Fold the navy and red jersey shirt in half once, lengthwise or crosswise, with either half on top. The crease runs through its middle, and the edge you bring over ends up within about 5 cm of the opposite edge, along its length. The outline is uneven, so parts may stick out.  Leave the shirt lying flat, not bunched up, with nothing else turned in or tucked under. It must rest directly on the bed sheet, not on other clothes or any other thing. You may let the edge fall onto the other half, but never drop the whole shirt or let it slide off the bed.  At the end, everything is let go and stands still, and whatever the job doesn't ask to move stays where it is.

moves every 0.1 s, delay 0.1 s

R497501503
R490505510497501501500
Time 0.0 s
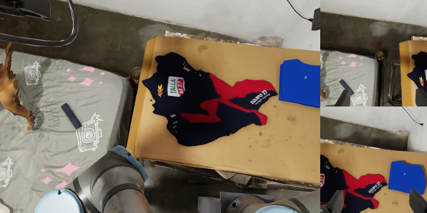C569 R576590321502588548600499497087 L431589328504588547600500492088

R478511522494502502500
R465518533490504502500
R452526541487505502500
R440534546485506501500
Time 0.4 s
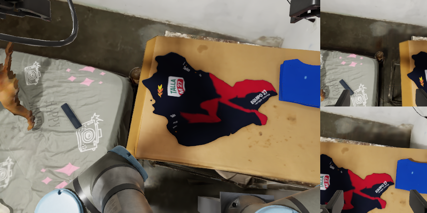C569 R567595329502592540600501494087 L431589328504588547600500492088

R429543548484507500500
R418552546483508498500
R410562541482508496500
R404570533483509493500
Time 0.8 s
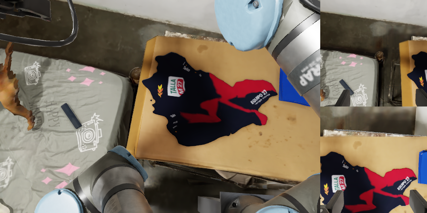C569 R541611346506598520599498485087 L431589328504588547600500492088

R402577524484509491500
R403582514486510488500
R408584504488509487500
R415583494490508486500
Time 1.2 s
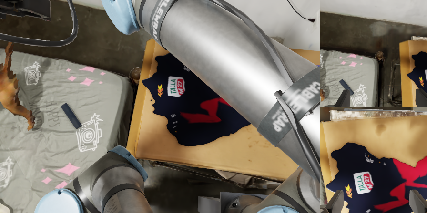C569 R506639354519598499595482475087 L431589328504588547600500492088

R426579488492507487500
R438572483494506487500
R451561482496505489500
R464547485497503491500
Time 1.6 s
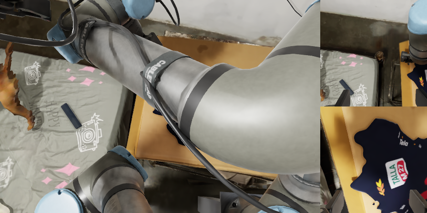C569 R480667349534593488588464469087 L431589328504588547600500492088

R479529490499502495500
R490513495
R497503499
hold
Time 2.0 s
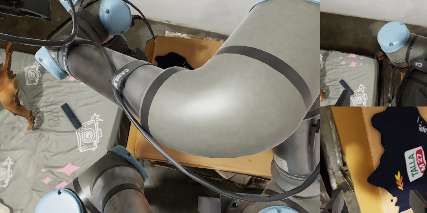C569 R472677346540591485585458468087 L431589328504588547600500492088

hold
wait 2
R502505499500500500460
R503510498500500500460
R504513498500500500460
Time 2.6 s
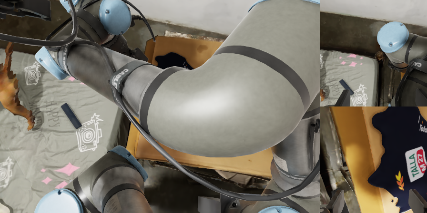C569 R472678346540591485585458468079 L431589328504588547600500492088

R503511499500500500460
R502507499500500500472
R502506499500500500483
R503507499
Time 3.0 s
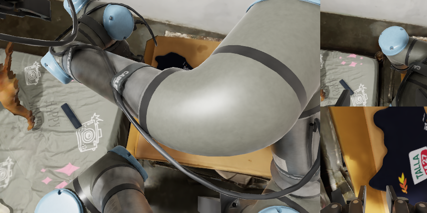C569 R473681346540591485585458468029 L431589328504588547600500492088

R503508499
R503508499
R502507499
R503507499
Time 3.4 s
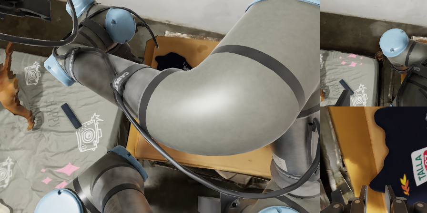C569 R474684345539591486585458468028 L431589328504588547600500492088

R502506499
R502504499
R501504500
R502504500
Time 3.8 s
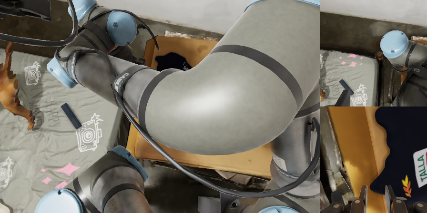C569 R474686345540591486585458468028 L431589328504588547600500492088

R502504500
R502504499
R501504499
R501504499
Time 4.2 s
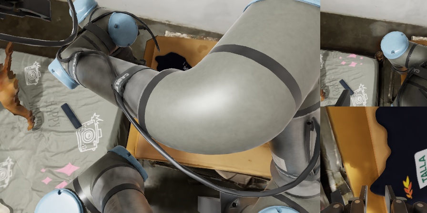C569 R475687345540591486585458468028 L431589328504588547600500492088

R501503499
R502503499
R502503500
R501503500
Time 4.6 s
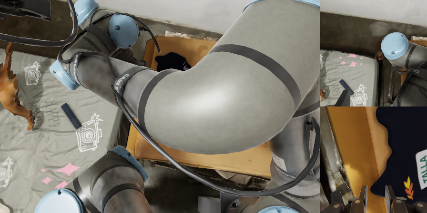C569 R475688345540591486585458468028 L431589328504588547600500492088

R501503500
R501503499
R501503499
R501503499
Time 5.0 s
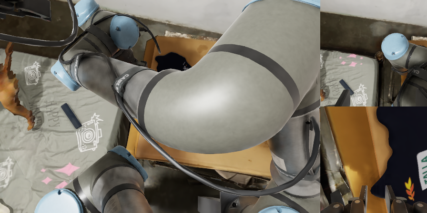C569 R475689344540591486585458468028 L431589328504588547600500492088

R501503500
R501503500
R501502500
hold
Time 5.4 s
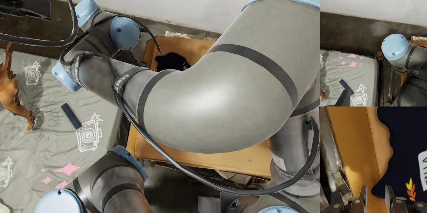C569 R475689344540591486585458468028 L431589328504588547600500492088

hold
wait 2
R500500500499500500472
R500500500499500500472
R500500500500501500473
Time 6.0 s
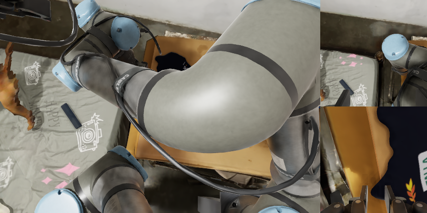C569 R476690344540591485585458468019 L431589328504588547600500492088

R500500500500501500488
hold
hold
hold
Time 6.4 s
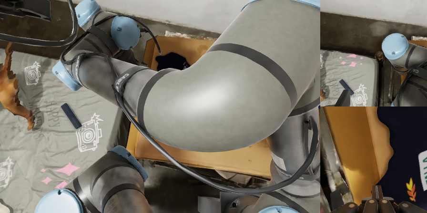C569 R476690344540591485585458468000 L431589328504588547600500492088

hold
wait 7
R500498500500500500528
R500496500500500500528
R500496500500500500526
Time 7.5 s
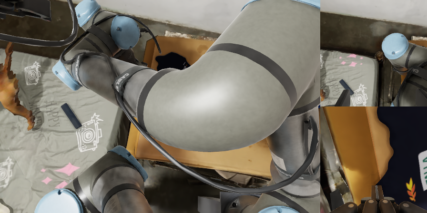C569 R476689344540590484584457468007 L431589328504588547600500492088

R499497500501500500514
R499498500
hold
hold
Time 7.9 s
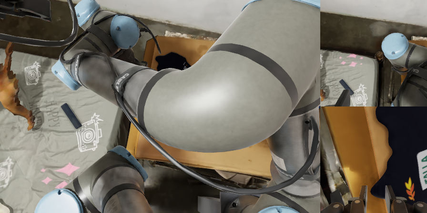C569 R476689344540590485584457467028 L431589328504588547600500492088

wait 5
R501501500
R501502499
R501502499
R501502499
R501502499
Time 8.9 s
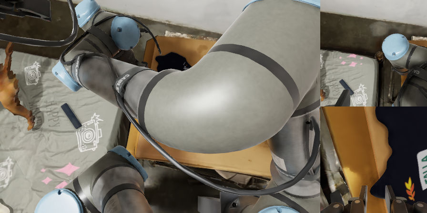C569 R476689344540591485584458467028 L431589328504588547600500492088

R501502499
hold
hold
hold
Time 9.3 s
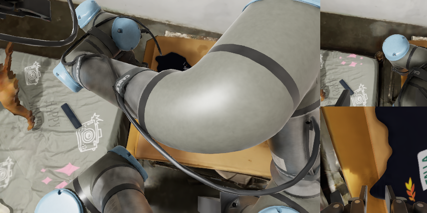C569 R476690344540591485584458467028 L431589328504588547600500492088

hold
R500500500500499500472
R500500500500499500472
R500501500500499500473
R500501500500500500489
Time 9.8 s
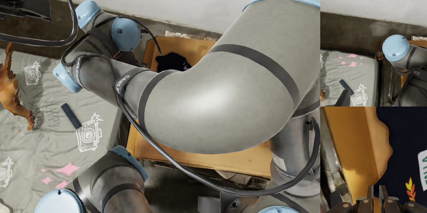C569 R476690344540591485585458468010 L431589328504588547600500492088

R500500500500500500490
R500500500499500500490
R500500500499500500490
hold
hold
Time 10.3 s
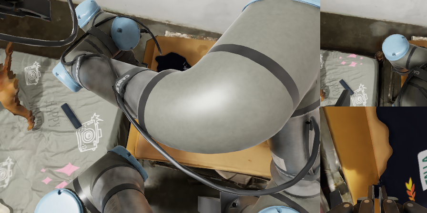C569 R476689344540591485585458468010 L431589328504588547600500492088

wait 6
R499494500501500502490
R499488501502500505490
R499483501503500507490
R499483501503500507490
R499488500502500505490
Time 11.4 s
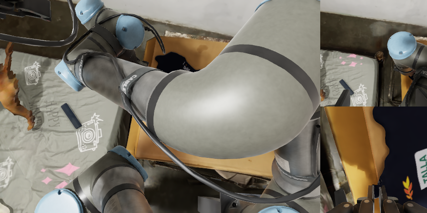C569 R476686344535593487587463467009 L431589328504588547600500492088

R500487500502500505490
R501486499502500506490
R501482499503500507490
R501483499503500507490
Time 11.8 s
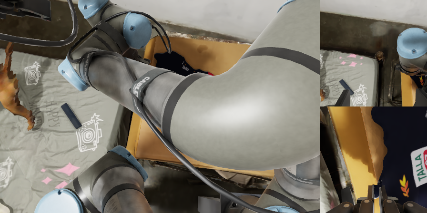C569 R476681344528595489589470467009 L431589328504588547600500492088

R501483500503500506490
R501483500503500507490
R500488500502500505490
R501488499502500505490
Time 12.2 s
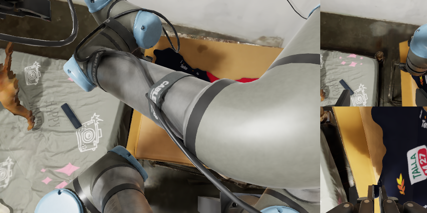C569 R476676344520598493591478466009 L431589328504588547600500492088

R503487498502500505490
R504483498502500506490
R504483498502500506490
R503483499502500507490
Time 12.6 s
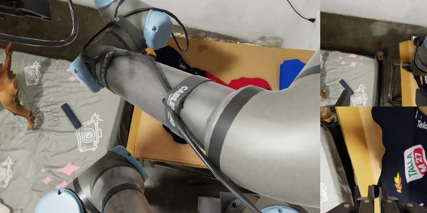C569 R477671344514599495593485465009 L431589328504588547600500492088

R504483498503500507490
R503488499502500505490
R504488498502500504490
R505487498502500505490
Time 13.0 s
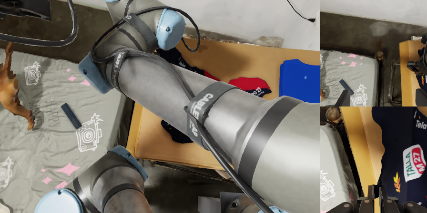C569 R478666343507600497593493465009 L431589328504588547600500492088

R507484497503500507490
R507484497503500507490
R506485497503500507491
R506484497502500506491
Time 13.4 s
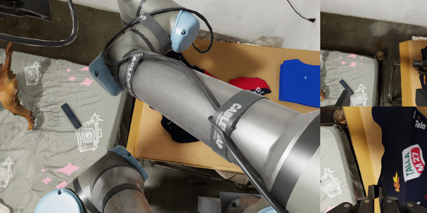C569 R480661342499600500594501465009 L431589328504588547600500492088

R505488498502500505490
R507488498502500505491
R508489497502500505491
R509486496502500506491
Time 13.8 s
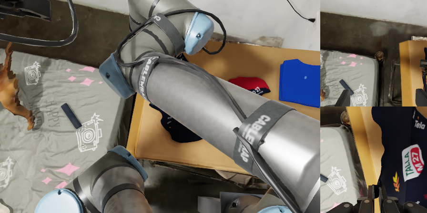C569 R482656342492600503593508465009 L431589328504588547600500492088

R509486496502500506491
R509486496503500507491
R509486496503500506491
R508488497502500506491
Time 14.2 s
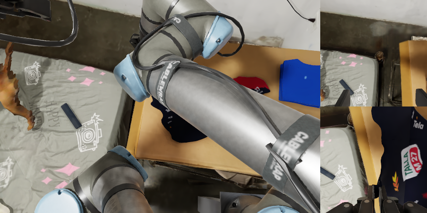C569 R486652340485599506592516465009 L431589328504588547600500492088

R509489497502500505491
R510490496502500506491
R512489495503500506491
R512488495502500506491
